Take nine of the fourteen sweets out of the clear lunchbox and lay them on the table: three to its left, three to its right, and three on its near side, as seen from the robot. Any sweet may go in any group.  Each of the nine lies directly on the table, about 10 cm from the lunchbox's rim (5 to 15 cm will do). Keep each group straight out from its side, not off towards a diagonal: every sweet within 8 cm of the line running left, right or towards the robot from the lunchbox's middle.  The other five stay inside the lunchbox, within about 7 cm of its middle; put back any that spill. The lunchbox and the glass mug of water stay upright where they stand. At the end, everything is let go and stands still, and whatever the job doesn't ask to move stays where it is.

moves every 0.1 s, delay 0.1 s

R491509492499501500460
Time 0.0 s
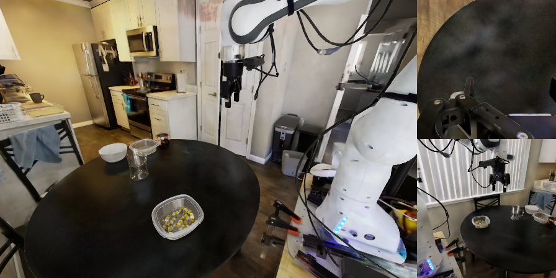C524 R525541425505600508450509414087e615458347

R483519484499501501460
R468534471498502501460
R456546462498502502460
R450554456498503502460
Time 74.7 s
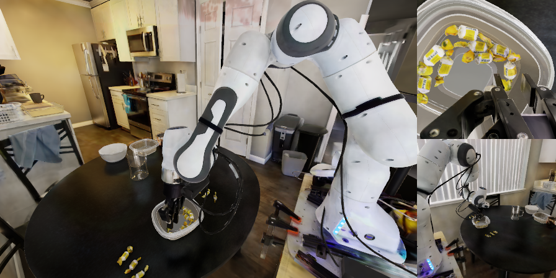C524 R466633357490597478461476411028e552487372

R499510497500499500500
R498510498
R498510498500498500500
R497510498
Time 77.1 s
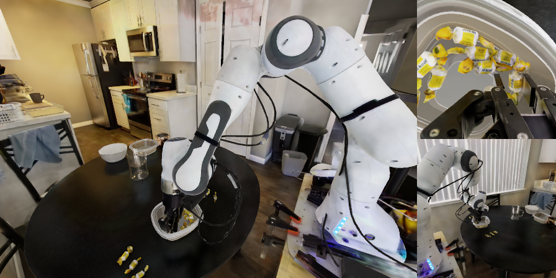C524 R465642355491597478462476411025e547493373

R500503501500499500475
R500502501500499500485
R500502501500499499486
R500502501500500499486
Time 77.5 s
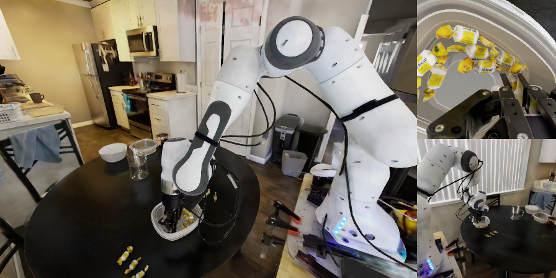C524 R465642355491597478463476410014e547493373

R501502501500500499486
R502502500
R502502500
R502502500
R502502500
R502502500
R508487503
R513473506
R520450506501501498490
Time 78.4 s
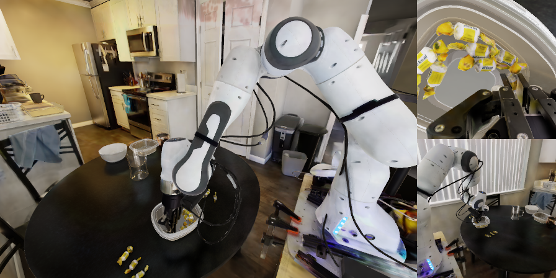C524 R465641356490597478463476410014e550491373

R527429504502501498490
R544425491505500497490
R559430478508501495490
R574450464510502494490
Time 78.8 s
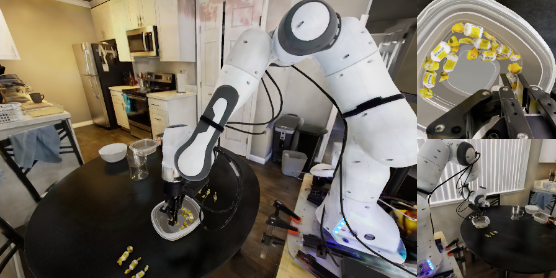C524 R472626355492598482463480409014e558481368

R581468457512502494490
R582488456513502494490
R578501461513503495490
R560523472511503498490
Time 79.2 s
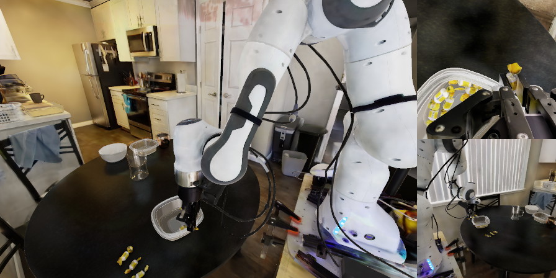C524 R490624342499600492462492408014e564473359

R544540481509503499490
R526544492506503500490
R513545497503503501490
R504530500
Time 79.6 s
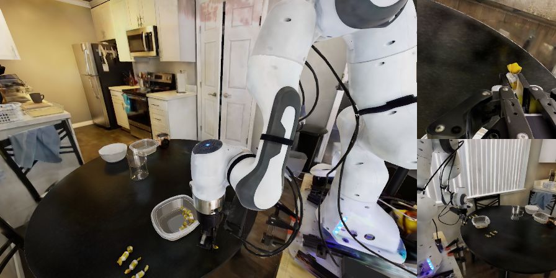C524 R502636337501600500462500408014e562475353

R499515501
R495502500
R494495499
R496493498
